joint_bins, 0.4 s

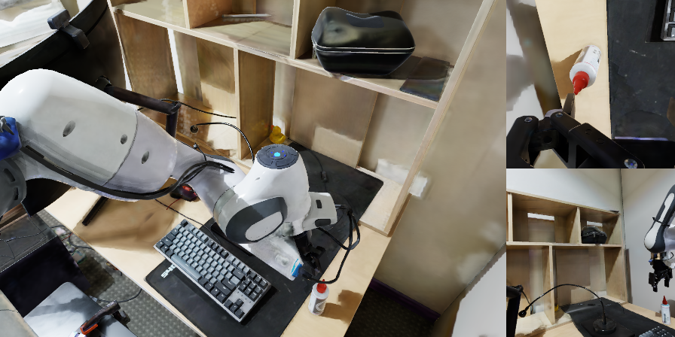R joints -4 5 -26 -135 -4 151 -17, 482 -284 198, 14 -16 -98, 19 97 -13, 88. Camera 66 -426 886, 61 41 -68, 55 -83 0

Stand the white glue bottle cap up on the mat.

121 127 126 128 151 131 122 254
